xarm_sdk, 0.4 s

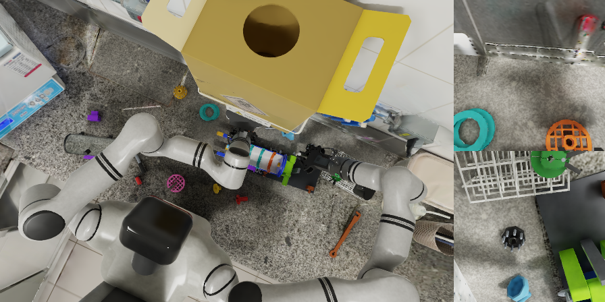R 382 -274 111, 9 48 -87, -98 18 0, 9. L 393 -71 66, 44 5 -90, 11 -99 0, 33. Camera 216 -84 933, 10 4 -99, 41 -91 0
right.set_servo_cartesian([382.0, -273.9, 110.8, 180.0, 29.4, -100.2])
right.set_gripper_position(121)
left.set_servo_cartesian([392.8, -71.2, 66.1, 179.8, -26.5, 6.3])
left.set_gripper_position(454)

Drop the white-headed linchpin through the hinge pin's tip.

right.set_servo_cartesian([382.2, -270.1, 109.8, 180.0, 29.9, -100.0])
right.set_gripper_position(0)
left.set_servo_cartesian([392.9, -71.3, 66.2, 179.8, -26.4, 6.3])
left.set_gripper_position(462)
